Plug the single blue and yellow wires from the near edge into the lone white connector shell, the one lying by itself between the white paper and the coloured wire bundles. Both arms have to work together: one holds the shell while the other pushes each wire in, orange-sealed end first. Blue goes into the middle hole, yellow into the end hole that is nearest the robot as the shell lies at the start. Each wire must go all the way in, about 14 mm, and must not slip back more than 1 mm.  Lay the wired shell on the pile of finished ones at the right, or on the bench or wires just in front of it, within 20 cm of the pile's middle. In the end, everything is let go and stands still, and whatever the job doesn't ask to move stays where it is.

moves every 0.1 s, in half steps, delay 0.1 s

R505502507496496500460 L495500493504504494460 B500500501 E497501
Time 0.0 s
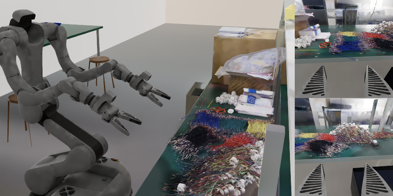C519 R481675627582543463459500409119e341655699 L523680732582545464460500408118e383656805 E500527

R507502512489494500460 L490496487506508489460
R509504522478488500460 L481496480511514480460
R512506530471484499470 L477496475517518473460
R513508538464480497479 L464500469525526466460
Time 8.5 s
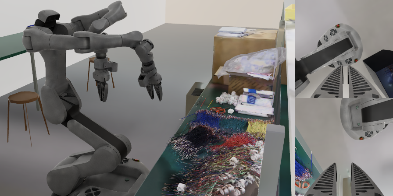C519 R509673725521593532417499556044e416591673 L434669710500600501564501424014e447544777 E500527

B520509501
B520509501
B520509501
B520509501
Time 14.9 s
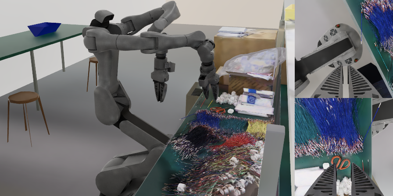C519 R589673726520593532416499554044e497591672 L514669709500600501566501425014e525544776 E500527

B521510501
B520510501
B520509501
B520509501
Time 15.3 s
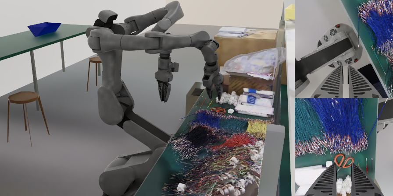C519 R594673727520593532416499554044e503591672 L519669709500600501566501425014e530544776 E500527

B520509501
B520509501
B520509501
B520509501
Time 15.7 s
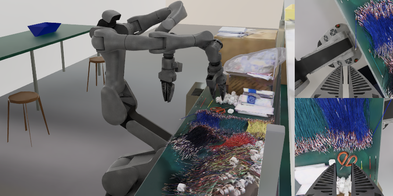C519 R599673727520593532416499554044e508591672 L524669709500600501567501425014e535544776 E500527

B520509501
B521509501
B521509501
B521509502
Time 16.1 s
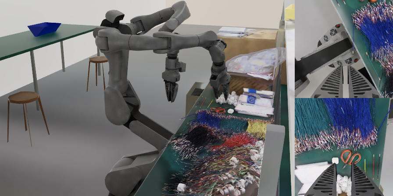C519 R604673727520593532416499554044e513591672 L529669709500600501567501425014e540544776 E500527

B521509501
B520509501
B520509501
B520509501
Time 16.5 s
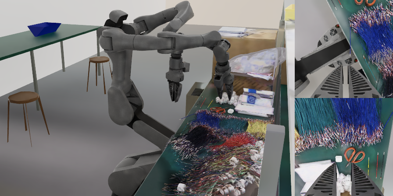C519 R609673727520593532415499553044e518591672 L534669709500600501567501426014e545544776 E500527

B520509501
B516507501
B511506501
B506504501
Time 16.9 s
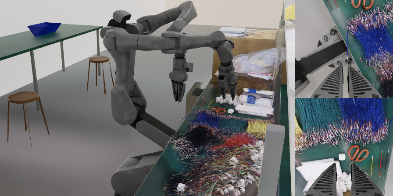C519 R614673727520593532415499553044e522591672 L539669709500600501567501426014e549544776 E500527

hold
hold
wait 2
R501504502500500500492 L506504504
R503508503500500500492 L512510509
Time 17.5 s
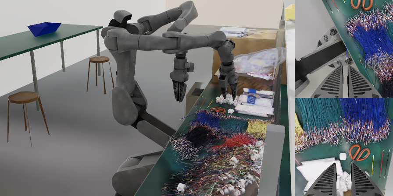C519 R615673727520593532415499553042e523591672 L540669709500600501567501426014e550544777 E500527

R506518506500500500495 L525522517
R507528508 L531530523e502492516
R510536509 L538540529e506496521
R512540510 L544540529
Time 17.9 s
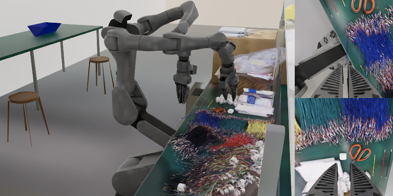C519 R616676729520592533415499553036e524593675 L545675714500600502567502426014e552545779 E500527

R511542513 L546548528
R507542514 L540554528
R505538513 L530556523
R504534511 L523552517
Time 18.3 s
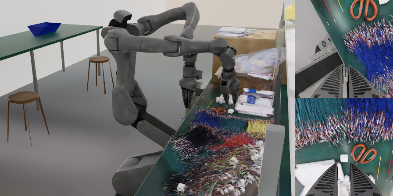C519 R618683731520592532416500554036e524597680 L554684720500600501567501426014e555548783 E500527

R503528509 L514546510
R503524508 L510538505
R499518504e501500508 L505528502
R499514504e501498504 L502522499
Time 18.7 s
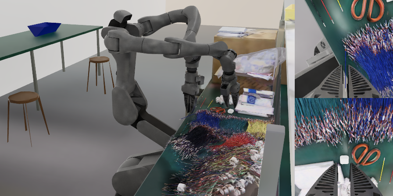C519 R619688732520593532415499553036e525599683 L557693722500600501567501426014e557553783 E500527

R506500504 L501514497
R503500503 L501508497
L502506499
L502504499
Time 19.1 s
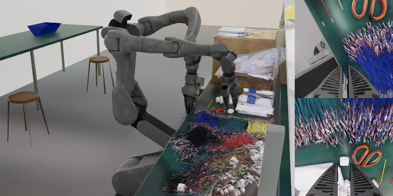C519 R619689732520593532415500553036e525599684 L557695722499600501567501426014e558554783 E500527

hold
hold
hold
hold
hold
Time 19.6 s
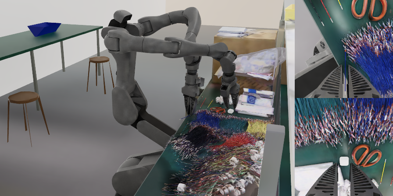C519 R619689733520593532415499553036e525599684 L557695722500600501567501426014e558555783 E500527

R501508504 L500504500497500499500
R505514507500498500500 L502506499
R503520508 L499506503
R501518504 L500504500
R499514503
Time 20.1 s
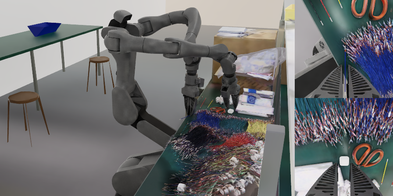C519 R620691734520592533415499553036e525601687 L557696722500600500567500426014e558555783 E500527

R500512500 L502502499
R502514499 L502502499
R500514500 L503502501500500500492
R500514500 L503502501500500500492
